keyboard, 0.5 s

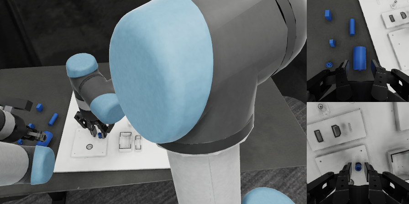R -179 685 491, -1 100 0, 98 1 -22, 26. L -369 651 452, 10 91 41, 98 0 -22, 44. Camera 726, 0 74 68, 100 0 0

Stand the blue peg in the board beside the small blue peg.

R> r20 L> x1
